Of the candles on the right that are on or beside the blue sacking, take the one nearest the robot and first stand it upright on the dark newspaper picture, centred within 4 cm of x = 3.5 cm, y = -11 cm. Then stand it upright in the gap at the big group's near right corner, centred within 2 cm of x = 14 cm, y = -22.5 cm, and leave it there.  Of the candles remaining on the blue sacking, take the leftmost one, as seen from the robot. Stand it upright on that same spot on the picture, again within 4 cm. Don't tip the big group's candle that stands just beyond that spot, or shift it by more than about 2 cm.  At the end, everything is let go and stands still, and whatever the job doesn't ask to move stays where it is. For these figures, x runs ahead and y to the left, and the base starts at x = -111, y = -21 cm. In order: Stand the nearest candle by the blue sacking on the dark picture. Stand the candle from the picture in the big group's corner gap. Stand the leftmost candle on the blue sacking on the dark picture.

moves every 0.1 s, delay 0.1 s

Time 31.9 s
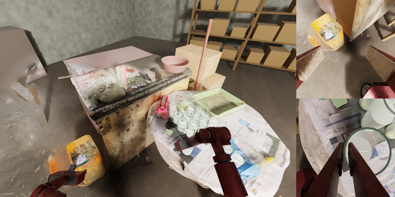C538 R553673360498591542596490528007e574627263 L398702335500580559600501499074e392641220 E500538

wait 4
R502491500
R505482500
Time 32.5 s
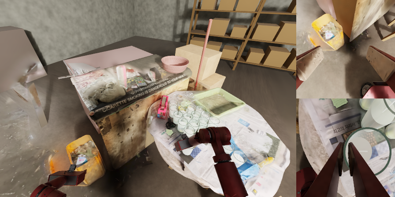C538 R553672359498591541596490527007e574627263 L398702335500580559600501499074e392641220 E500538

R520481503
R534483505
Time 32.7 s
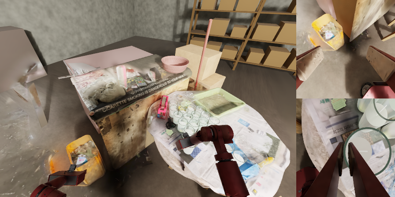C538 R555668359497591541596490528007e575626264 L398702335500580559600501499074e392641220 E500538

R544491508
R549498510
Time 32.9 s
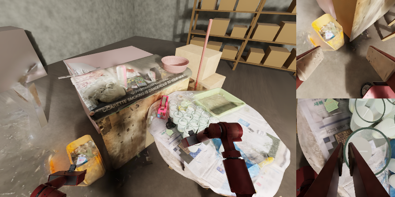C538 R564665361498591541596490528007e580626266 L398702335500580559600501499074e392641220 E500538

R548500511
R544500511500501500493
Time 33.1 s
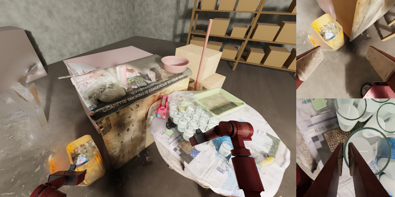C538 R574665363498591541596490528007e585626267 L398702335500580559600501499074e392641220 E500538

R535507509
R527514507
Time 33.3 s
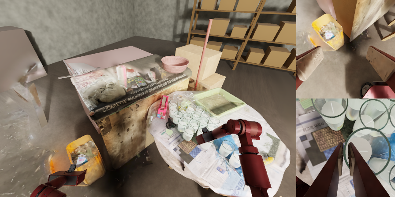C538 R583666365498591542596490527007e590626269 L398702335500580559600501499074e392641220 E500538

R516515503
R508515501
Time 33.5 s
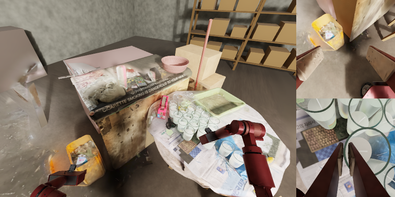C538 R588669367498591542596490527007e593626269 L398702335500580559600501499074e392641220 E500538

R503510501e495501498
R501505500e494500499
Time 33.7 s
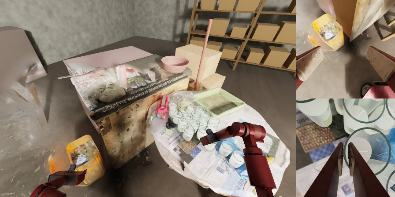C538 R590672367498591541596490527007e593626268 L398702335500580559600501499074e392641220 E500538

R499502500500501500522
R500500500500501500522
